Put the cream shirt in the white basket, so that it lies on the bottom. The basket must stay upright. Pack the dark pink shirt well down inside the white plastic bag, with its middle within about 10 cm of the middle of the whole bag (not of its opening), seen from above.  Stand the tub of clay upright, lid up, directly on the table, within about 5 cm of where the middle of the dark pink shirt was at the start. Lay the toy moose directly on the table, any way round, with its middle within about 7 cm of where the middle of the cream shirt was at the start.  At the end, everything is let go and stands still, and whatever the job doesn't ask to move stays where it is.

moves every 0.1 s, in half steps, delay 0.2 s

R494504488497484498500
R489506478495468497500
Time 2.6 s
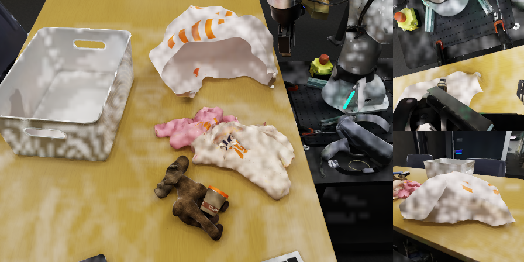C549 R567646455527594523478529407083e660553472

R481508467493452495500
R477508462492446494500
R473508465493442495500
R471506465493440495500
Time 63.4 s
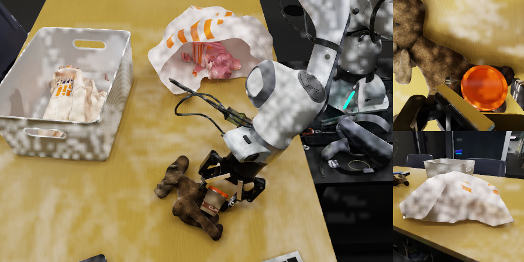C549 R515682353454588486587541472071e590564449

R497504493
R498502496
hold
hold
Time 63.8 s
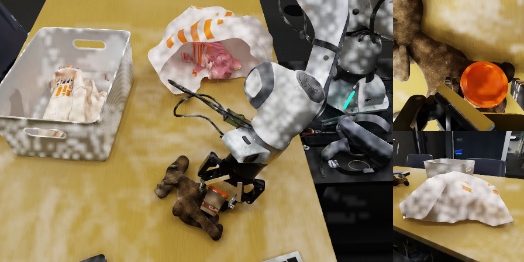C549 R514683352455588484587540471071e590564448

hold
hold
R502500501500500500460
R502500501500500500460
R502500501500500500460
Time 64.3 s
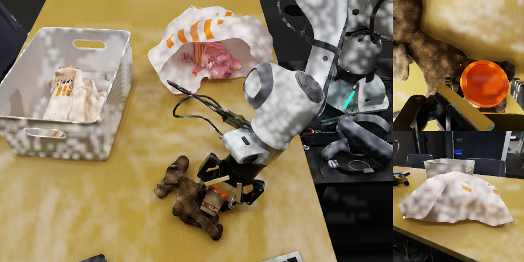C549 R514683352455588483587540471069e589565448

R501500503501500498460
R501500503501500498460
R501500503501500498460
R501500503501500498460
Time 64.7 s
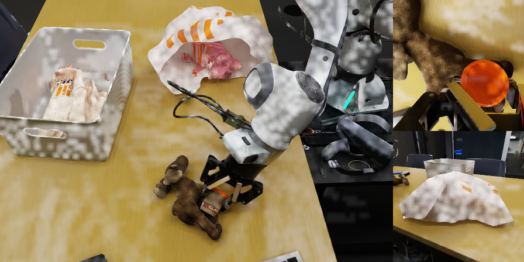C549 R514683351455588483587540471052e589565448

hold
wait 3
R506464512
R512428521
R517394531
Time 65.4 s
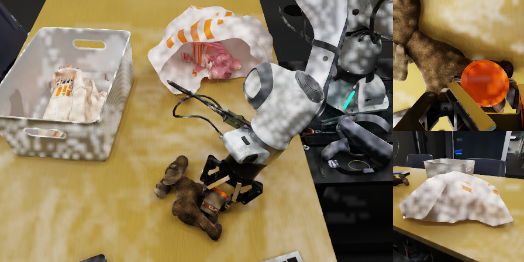C549 R514682351455588483587539471052e590564449

R524372543
R526400543504500505490
R525438537505500503490
R523474530505500503490
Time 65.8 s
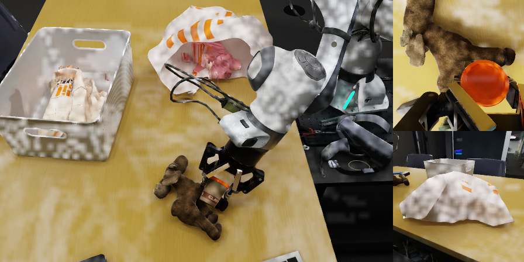C549 R514668353456588482588538470052e595560453

R518494523
R514500519
R509496516
R506492512
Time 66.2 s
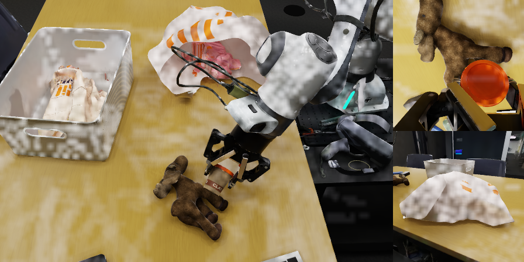C549 R516665355455588483587539470052e599557455

R504490508
R504492505
R503496502
hold
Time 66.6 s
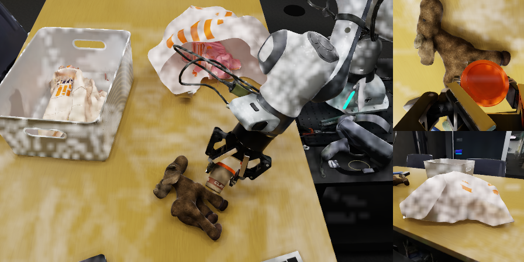C549 R517665356455588483587539471052e600556456

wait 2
R497502498
R497502498
R497502498
R498502496
R498502496
R498502496
R493506527514500490490
R487510557527500482490
R486506551523500484490
